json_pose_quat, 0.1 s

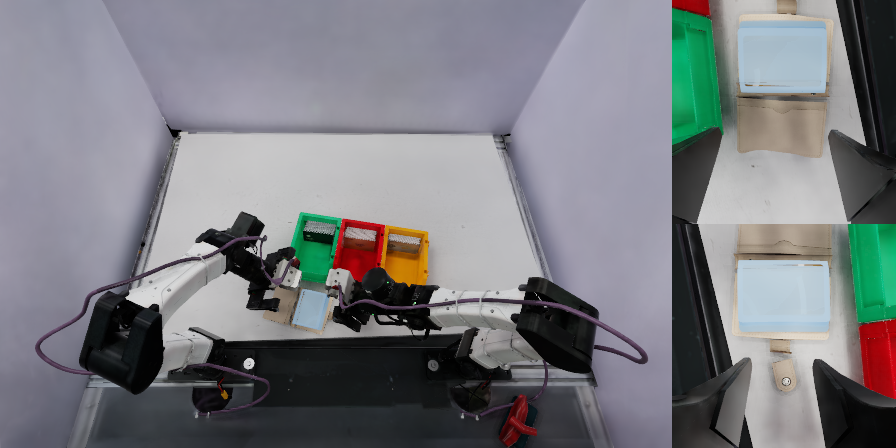R 123 3 66, 19 79 -59, 97 -23 0, 49. L 161 143 89, -14 -66 -74, -97 22 -2, 88. Camera -169 17 957, 52 -1 -86, 0 -100 1
{"right": {"position": [0.123, 0.003, 0.066], "rotation": [0.283, -0.701, -0.550, -0.355], "gripper": 0.049}, "left": {"position": [0.161, 0.143, 0.089], "rotation": [0.278, 0.578, -0.731, 0.233], "gripper": 0.088}}

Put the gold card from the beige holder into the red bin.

{"right": {"position": [0.120, 0.000, 0.054], "rotation": [0.284, -0.699, -0.551, -0.355], "gripper": 0.050}, "left": {"position": [0.155, 0.141, 0.076], "rotation": [0.271, 0.584, -0.734, 0.218], "gripper": 0.089}}
